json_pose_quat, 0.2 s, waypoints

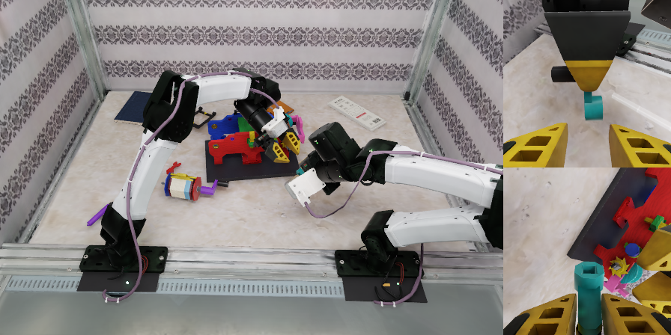R 183 -142 132, 65 34 -68, 42 59 69, 15. L 230 -98 144, -59 -66 -47, -61 74 -28, 26. Camera -534 -14 820, 73 2 -69, 2 -100 0
{"right": {"position": [0.183, -0.142, 0.132], "rotation": [0.262, 0.337, 0.853, 0.300], "gripper": 0.015}, "left": {"position": [0.230, -0.098, 0.144], "rotation": [0.432, 0.223, -0.827, 0.283], "gripper": 0.026}}

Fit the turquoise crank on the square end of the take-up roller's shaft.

{"right": {"position": [0.183, -0.142, 0.133], "gripper": 0.000}, "left": {"position": [0.233, -0.094, 0.135], "rotation": [0.442, 0.239, -0.823, 0.266], "gripper": 0.027}}
